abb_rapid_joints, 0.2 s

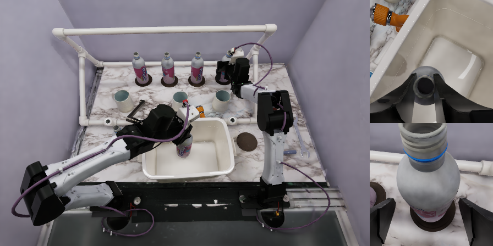R joints 7 133 93 26 -2 -1, 645 -213 97, 95 15 -26, 16 -99 -1, 92. L joints -52 71 53 -15 6 2, 222 7 195, 45 -72 -53, -85 -53 1, 26. Camera -112 25 855, 49 -1 -87, -2 -100 0
T_ROB_R: MoveAbsJ [7.4,133.1,92.8,26.1,-1.5,-0.7], vmax, fine, tool0;
T_ROB_R: g_MoveTo 92.0;
T_ROB_L: MoveAbsJ [-51.8,70.7,53.4,-14.6,6.0,2.4], vmax, fine, tool0;
T_ROB_L: g_MoveTo 26.2;

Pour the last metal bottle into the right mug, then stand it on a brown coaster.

T_ROB_R: MoveAbsJ [6.0,114.8,77.0,24.3,-11.3,-3.0], vmax, fine, tool0;
T_ROB_R: g_MoveTo 92.4;
T_ROB_L: MoveAbsJ [-50.2,73.2,78.0,-41.2,13.0,5.2], vmax, fine, tool0;
T_ROB_L: g_MoveTo 19.1;
